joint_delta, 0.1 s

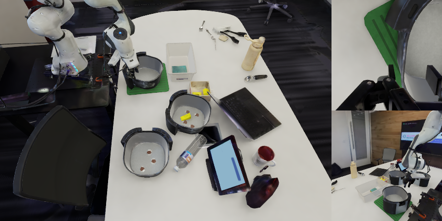R joints -34 17 18 -156 36 174 -26, 369 -111 171, 8 14 -99, 46 87 16, 46. Camera 443 -1034 1120, 7 55 -83, 99 -13 0

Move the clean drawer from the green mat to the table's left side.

R467605538532524575472501
